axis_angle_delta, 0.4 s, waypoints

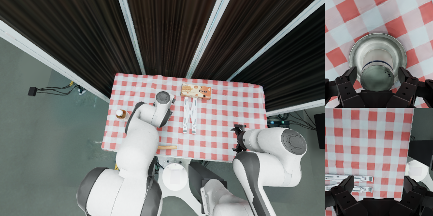R 337 -238 307, 1 0 -100, -100 -4 -1, 85. L 504 137 77, -1 0 -100, -47 -88 0, 71. Camera 317 132 1025, 22 1 -98, 7 -100 1

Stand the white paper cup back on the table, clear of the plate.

left position: -0.1 0.0 0.6; rotation: 0.81 0.57 -0.15 0.1; gripper: 7.0
